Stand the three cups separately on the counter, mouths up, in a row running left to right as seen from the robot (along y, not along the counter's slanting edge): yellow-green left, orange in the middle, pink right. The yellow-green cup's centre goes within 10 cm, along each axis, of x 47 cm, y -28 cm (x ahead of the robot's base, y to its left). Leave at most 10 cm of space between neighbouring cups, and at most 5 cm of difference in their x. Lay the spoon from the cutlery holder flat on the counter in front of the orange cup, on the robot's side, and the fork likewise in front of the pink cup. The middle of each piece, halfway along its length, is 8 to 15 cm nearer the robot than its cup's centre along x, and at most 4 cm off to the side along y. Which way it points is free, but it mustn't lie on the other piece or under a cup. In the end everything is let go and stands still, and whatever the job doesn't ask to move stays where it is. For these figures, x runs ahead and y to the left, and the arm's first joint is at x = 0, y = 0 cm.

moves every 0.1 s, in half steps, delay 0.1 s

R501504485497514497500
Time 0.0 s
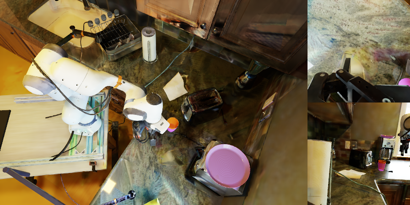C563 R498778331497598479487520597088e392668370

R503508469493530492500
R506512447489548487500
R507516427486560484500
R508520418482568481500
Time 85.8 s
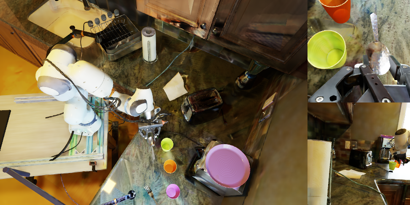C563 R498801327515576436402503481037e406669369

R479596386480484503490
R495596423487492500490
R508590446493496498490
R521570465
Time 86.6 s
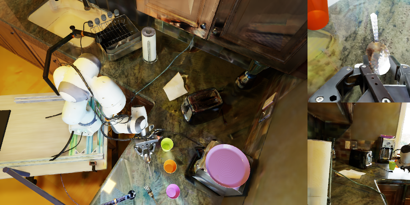C563 R493820311516570431403497475037e425674365

R517500487500498494490
R513500489500498494490
R513500489
R509500490
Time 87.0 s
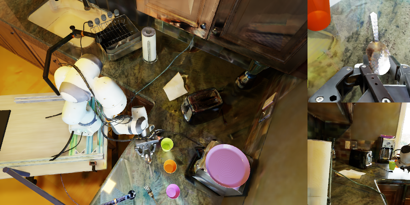C563 R495820310517570431403499474037e426675365

R508502493
R505502496
hold
hold
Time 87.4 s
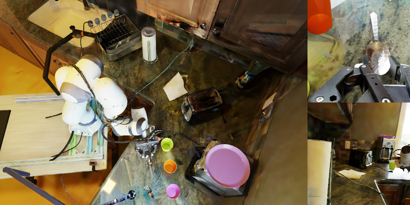C563 R495821309518570431403500474037e427675364

hold
R499498503500500500520
R499498503500500500520
R499498503500500500520
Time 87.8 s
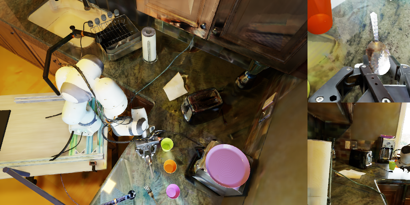C563 R496821309518570431403500474044e427675364

R499498503500500500513
R497480510
R494460519
R490426536
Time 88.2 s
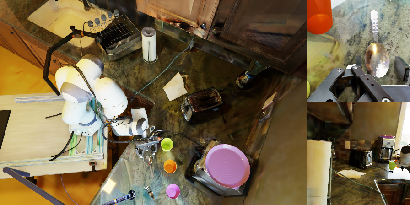C563 R496820309519570431403500474057e425674365

R481394552
R472372564
R462358565
R456392548
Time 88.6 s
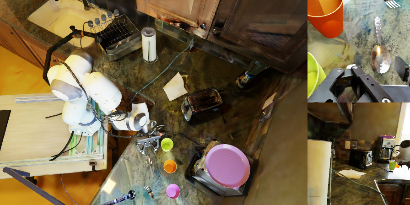C563 R498806316520570432403502474057e414671367

R456432531
R456470514496502506500
R462490508496504508500
R470498505497504510500
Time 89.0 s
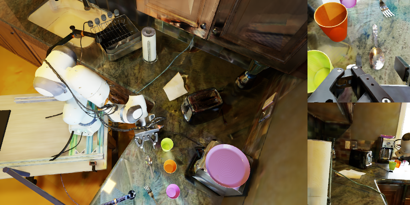C563 R496798319521570431404503473057e401668368

R476498505498504507500
R483494506
R489494504
R492494503
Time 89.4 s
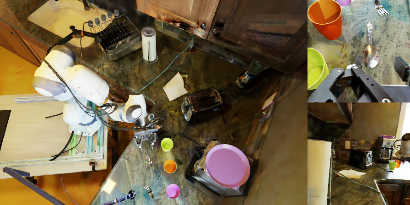C563 R493798320518570431403500475057e400668368

R496496501
hold
hold
hold
